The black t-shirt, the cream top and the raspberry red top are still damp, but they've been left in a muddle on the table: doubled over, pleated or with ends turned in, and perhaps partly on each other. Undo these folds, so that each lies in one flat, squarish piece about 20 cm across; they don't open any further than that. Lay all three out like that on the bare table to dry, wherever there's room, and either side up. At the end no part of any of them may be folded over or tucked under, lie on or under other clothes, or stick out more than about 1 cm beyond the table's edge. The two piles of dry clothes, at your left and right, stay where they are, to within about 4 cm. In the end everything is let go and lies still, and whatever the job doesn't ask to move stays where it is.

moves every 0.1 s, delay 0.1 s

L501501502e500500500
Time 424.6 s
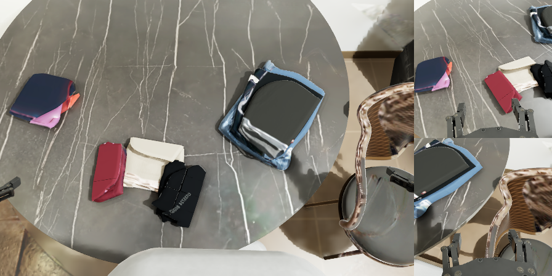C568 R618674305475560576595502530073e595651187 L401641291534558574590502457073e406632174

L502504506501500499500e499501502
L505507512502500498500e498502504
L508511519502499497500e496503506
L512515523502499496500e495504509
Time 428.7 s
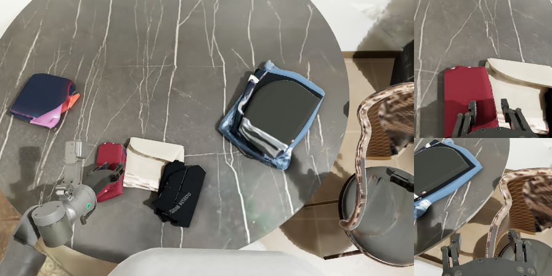C568 R618674305475560576595502530073e595651187 L435704314521568571597476494040e395639194

L502502501
L502503501
L502502500
L502502500
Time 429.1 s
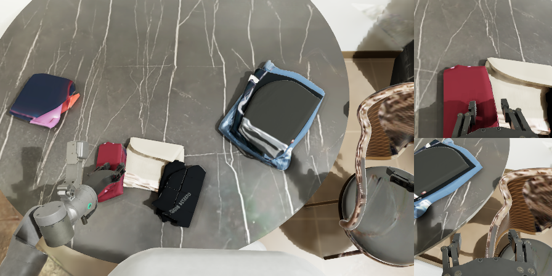C568 R618674305475560576595502530073e595651187 L435705314521567571597476494040e396639195

L502503500
L502504500
L502503499
L500500500
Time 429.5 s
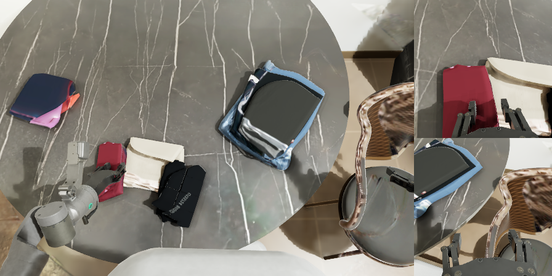C568 R618674305475560576595502530073e595651187 L435706314521567571597476494040e396639195

hold
hold
hold
L501503500500500500484
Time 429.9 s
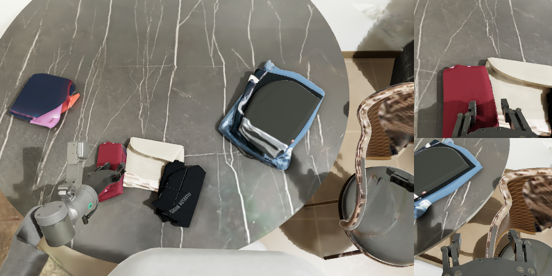C568 R618674305475560576595502530073e595651187 L435706314521567571597476494040e396639195

L502505500500500500484
L503504499500500500465
L502503498500500500473
L501503497499500500485
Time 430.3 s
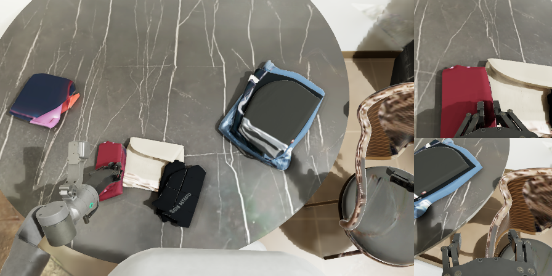C568 R618674305475560576595502530073e595651187 L436707315521567572597476494013e396640195

L500502498499500500491
L500502499499500500491
L500502499500500500491
L494488499500500495491
